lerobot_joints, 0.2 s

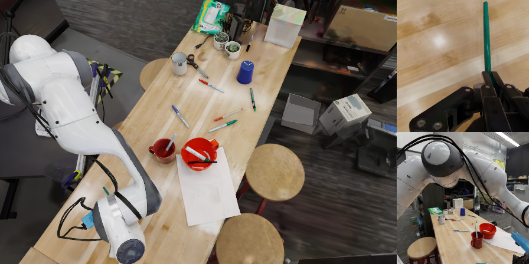R joints -35 41 -28 -92 14 94 -14, 275 -448 55, -34 46 -82, 81 59 0, 7. Camera 548 -640 1023, 4 45 -89, 100 -8 1
{"j1.pos": -34.7, "j2.pos": 40.6, "j3.pos": -28.0, "j4.pos": -92.2, "j5.pos": 13.7, "j6.pos": 94.1, "j7.pos": -13.9, "grip.pos": 8}

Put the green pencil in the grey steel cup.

{"j1.pos": -34.5, "j2.pos": 40.3, "j3.pos": -28.2, "j4.pos": -92.1, "j5.pos": 13.5, "j6.pos": 93.5, "j7.pos": -14.1, "grip.pos": 0}
